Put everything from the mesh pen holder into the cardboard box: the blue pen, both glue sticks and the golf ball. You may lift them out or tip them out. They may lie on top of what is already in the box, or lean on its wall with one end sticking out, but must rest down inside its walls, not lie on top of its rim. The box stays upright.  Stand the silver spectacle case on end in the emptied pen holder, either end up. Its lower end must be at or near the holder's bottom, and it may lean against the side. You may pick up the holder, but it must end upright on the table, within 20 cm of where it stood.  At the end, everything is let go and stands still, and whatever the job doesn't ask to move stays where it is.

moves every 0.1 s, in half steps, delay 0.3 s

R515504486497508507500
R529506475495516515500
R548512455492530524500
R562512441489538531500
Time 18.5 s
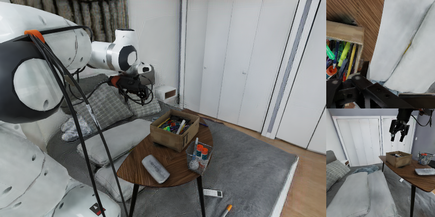C526 R462587440497598521405490530087e436517309

R569512433488542534489
R567512431488544536489
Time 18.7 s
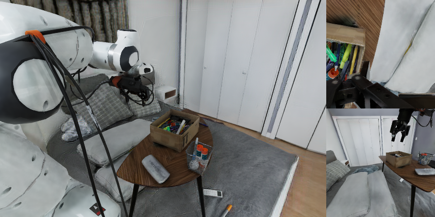C526 R465588438493598520407487535087e436517309

R565512430488546536488
R560510431488546536500
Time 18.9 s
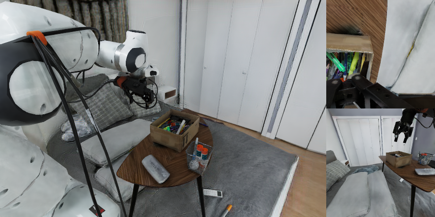C526 R469590435489598519411482542086e437517309

R560510431488546536493
R560510434487546539500
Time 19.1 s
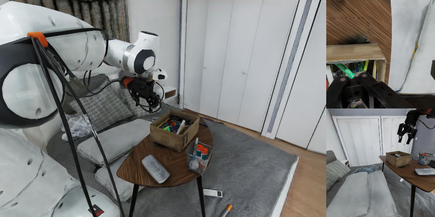C526 R475591430483597518418476551076e438517308

R561512435487546539492
R563512439487544539500
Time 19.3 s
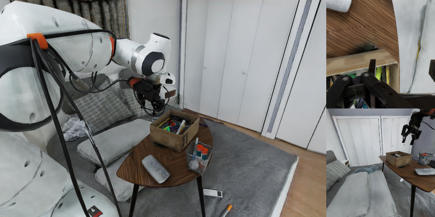C526 R482592424475595517428470563072e439517308

R562514441487544539493
R563512443487544539500
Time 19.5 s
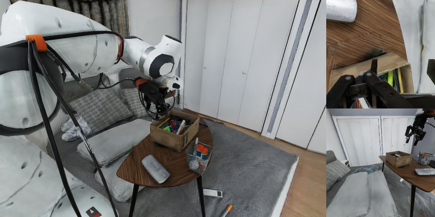C526 R487593418469593518439466571067e440517308

R564510445487546539492
R567508445485546540500
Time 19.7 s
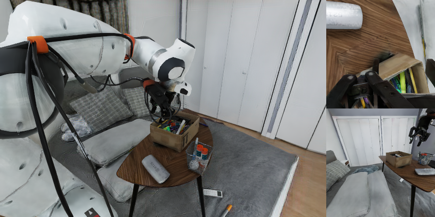C526 R492595413463591519450463578064e441517309

R570504446485544540493
R571504448485544540500
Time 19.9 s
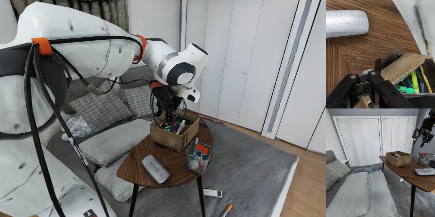C526 R497597408457588521462461584059e443517310

R573504451485544540492
R575504450485544540500
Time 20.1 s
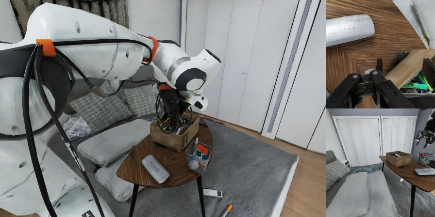C526 R500598404453585523472461588056e444517310

R575504450485544540493
R577502449487544539500
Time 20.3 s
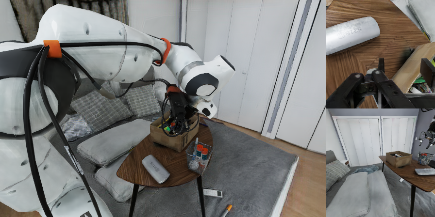C526 R507599398447581527488462592051e448517313

R579502449488544541492
R579502449486544542500
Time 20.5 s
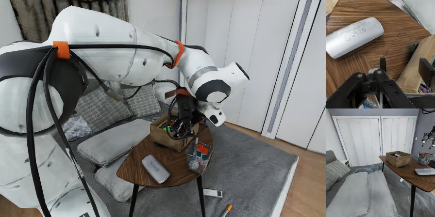C526 R512601394444577530501464593048e451517315

R581504448486544542493
R581504448485542540500
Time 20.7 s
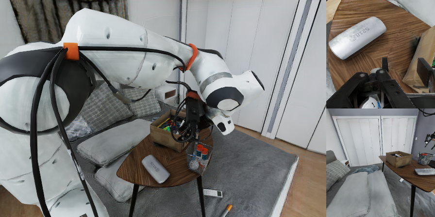C526 R516602391441574533511467594043e454518316

R560500467489530531500
R556502472491526527500
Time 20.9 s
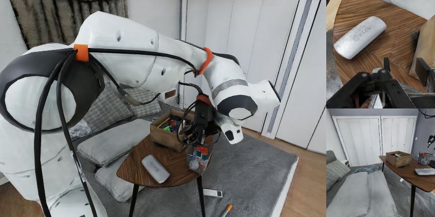C526 R522603385438568540528472592040e458519319

R550502475490524525500
R549502476492524524500
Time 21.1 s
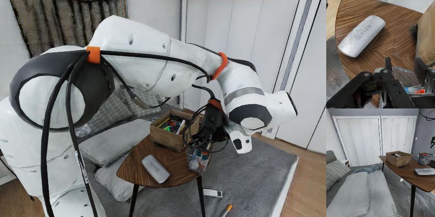C526 R527604381437564544538477589036e462520320

R541500479494520520500
R533506484496514517495
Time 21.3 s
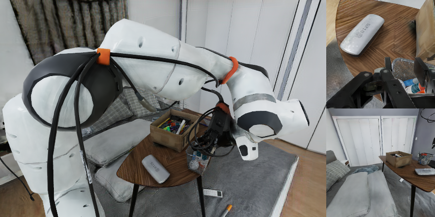C526 R530605379437562546544480588036e465521322

R525508491496508512495
R519510497498504511495
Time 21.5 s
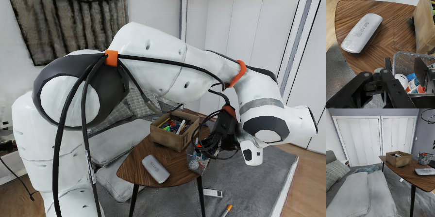C526 R533606377437560548550484585036e468522323

R518508498498504508500
R517508496500504507500
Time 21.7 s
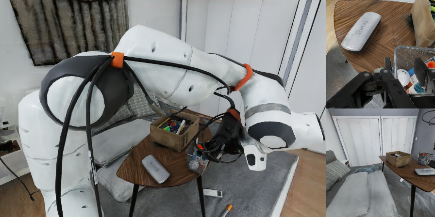C526 R534608375437559549552485584031e470522324

R517506496502504506500
R518506495502502506500
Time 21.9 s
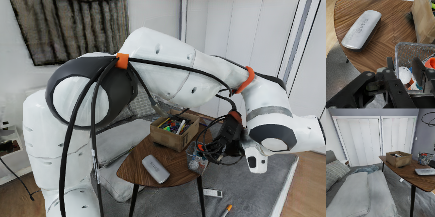C526 R534610375436559549552486584031e471523324

R518506495
R517502496
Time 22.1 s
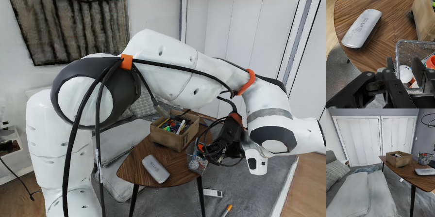C526 R535611375436559549553487584031e472523325

R513496499
R512492500
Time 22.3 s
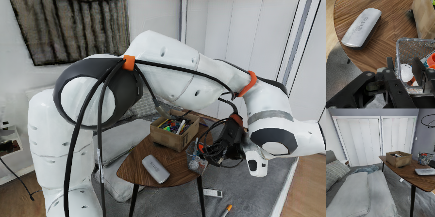C526 R535612375436559549553488584031e472523325

R512490500
R511492498
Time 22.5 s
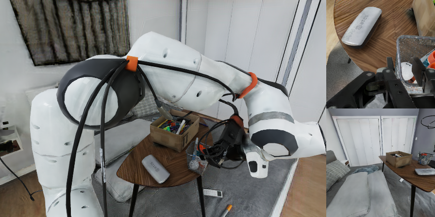C526 R535613375436559549553489584031e473524326

R508496497
R503498498
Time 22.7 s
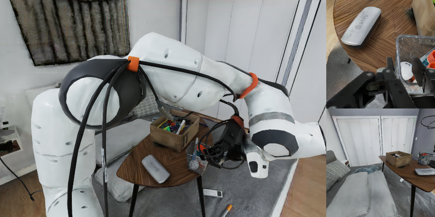C526 R536612375435558550553488584031e474524326

hold
hold
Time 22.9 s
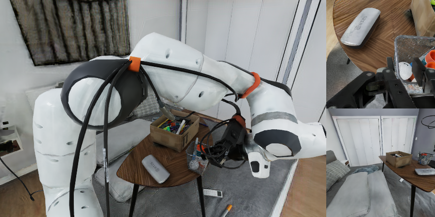C526 R537612375435557550554488584031e474524326

hold
hold
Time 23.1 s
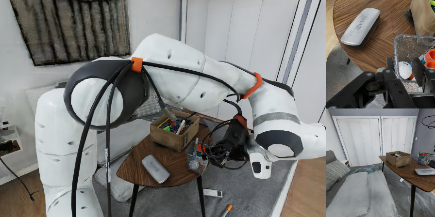C526 R537612374435557550553488584031e475525327

hold
hold
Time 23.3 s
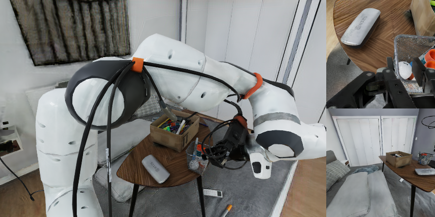C526 R537612374435557550553488584031e475525327

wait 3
R487510509
R476522518
R460540530
R448556541
R448560541
R450554537
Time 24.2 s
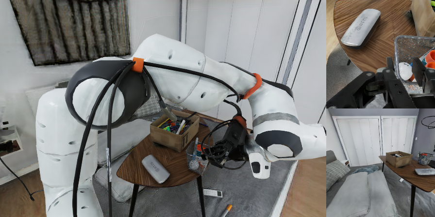C526 R536612375434556550553488584031e475525327

R458540527501504494500
R466528521500504493500
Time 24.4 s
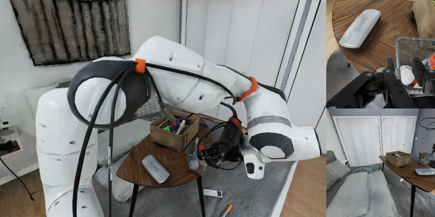C526 R532617379433556549552489584031e475525328

R475516513500504493500
R482510509500504493500
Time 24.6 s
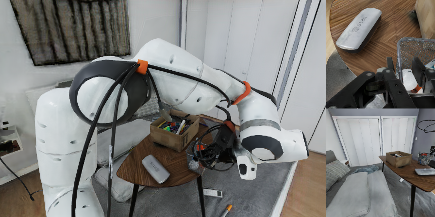C526 R529621381432555549552489585031e474525328

R485506507501504494500
R490506506500504496500
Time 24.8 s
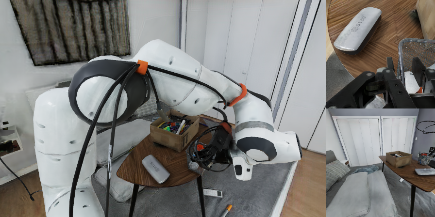C526 R528622382433556549552489585031e474524328

R490508506500504496468
R492510505500504496468
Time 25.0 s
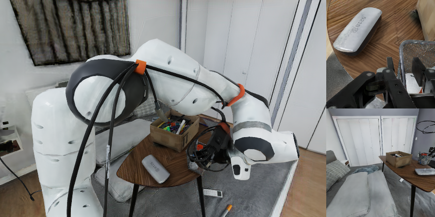C526 R527622382433556549552489585031e473524328

R492510505500504496472
R492506505500502496483
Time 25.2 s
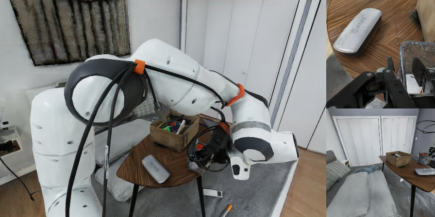C526 R527622382433556549552489584027e472524328

R493502504500502496493
R497502502499500498494
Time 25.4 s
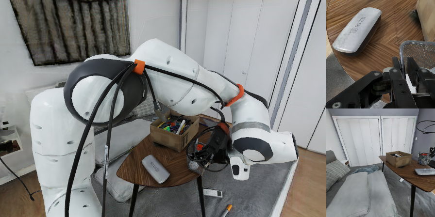C526 R527623383434556550553488584006e472524327

R498484501499500498494
R500468500498500501494
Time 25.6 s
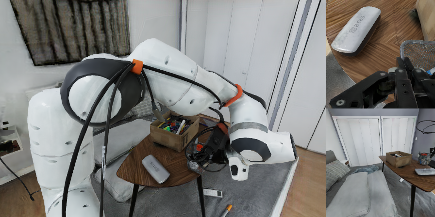C526 R526623383435557550553487584005e471523327

R502450499
R501434497
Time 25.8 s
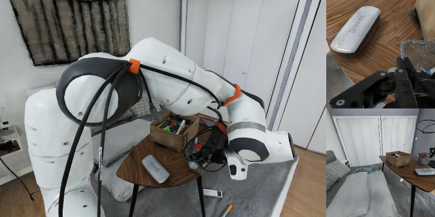C526 R526623383435557550553487584005e470523326

R501442494
R498454494
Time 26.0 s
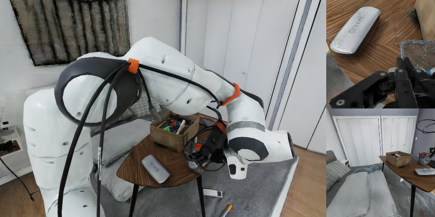C526 R526622384436557551553486583005e469522326

R499468491496496505494
R498480489496496505494
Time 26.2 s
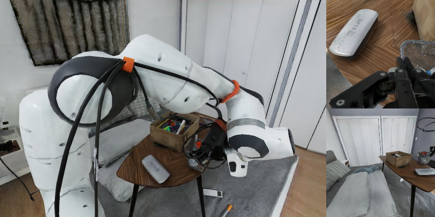C526 R526619384436558551554486583005e468522325

R498484489496496505494
R498486489496496505494
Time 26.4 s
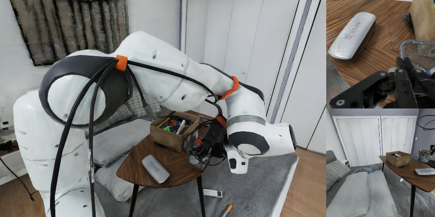C526 R526616384437558552555485582005e467521324

R499486491496496505494
R503488493
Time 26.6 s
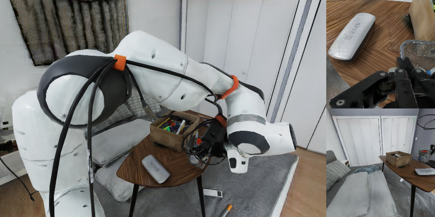C526 R526616384437558552555485582005e467521323

R506492494
R507498496
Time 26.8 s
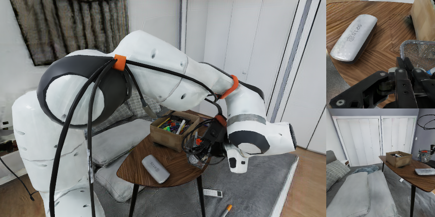C526 R525615384436557551554486583005e467521323

R505502497
R503504498
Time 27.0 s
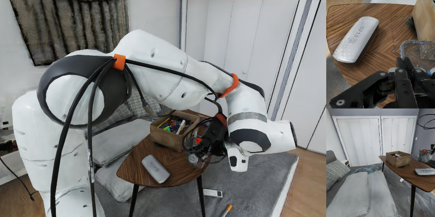C526 R525614383435558550553487584005e467521323

R504506500
R503506501
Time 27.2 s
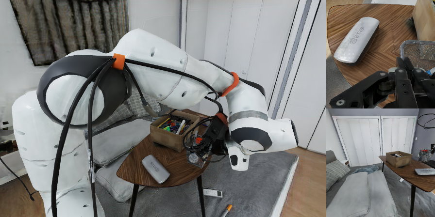C526 R526614383435558550553487584005e467521323

R503504501
hold
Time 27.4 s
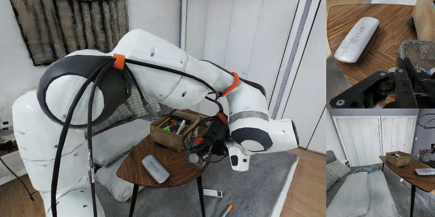C526 R526614383435558550553488584005e467521324

hold
hold
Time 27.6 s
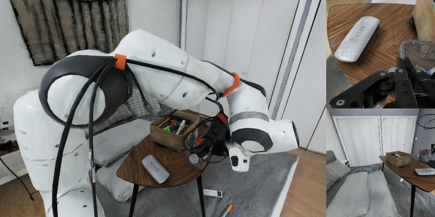C526 R526614383435558550553488584005e467521324

hold
hold
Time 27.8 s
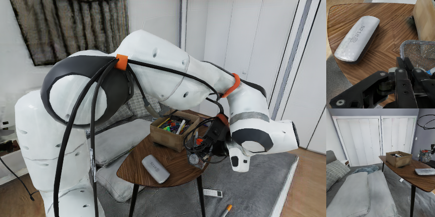C526 R526615383435558550553488584005e467522324

hold
R492488517493500493495
R484476534485500484495
R473460558473500472495
R465446575463500464495
R457436585459502458495
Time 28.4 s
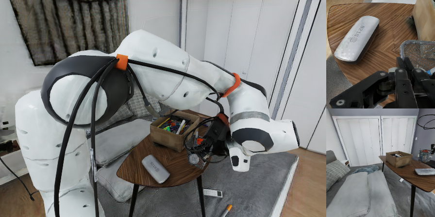C526 R526614384435559549553489584005e466521324

R457434585457504454495
R459436581458506453494
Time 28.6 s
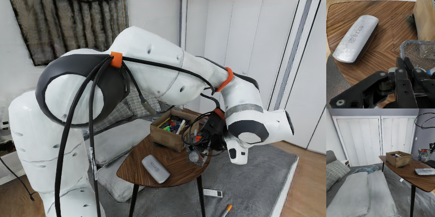C526 R525612387437564544551491585005e464520323

R465440579458506453495
R468444580459506455495
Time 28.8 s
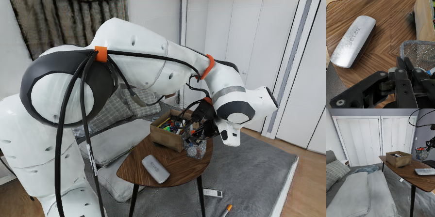C526 R521606395445576534549497587005e457519320

R473448581459506455495
R477460586461506454495
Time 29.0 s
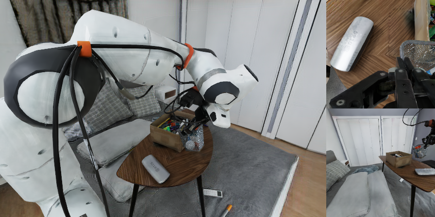C526 R517601400453585525549502587005e453518319

R479468589461506454495
R478484592463504453495
